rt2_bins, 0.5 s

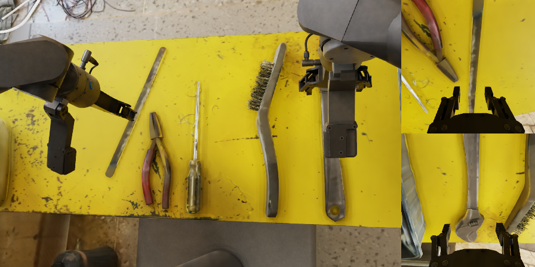R 365 -258 118, 0 0 -100, -4 100 0, 71. L 338 136 80, 0 -1 -100, 34 94 -1, 39. Camera 156 -206 843, 18 23 -96, 4 -97 -22

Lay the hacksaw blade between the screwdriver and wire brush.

0 128 128 128 128 128 128 1 131 129 123 127 128 124 120
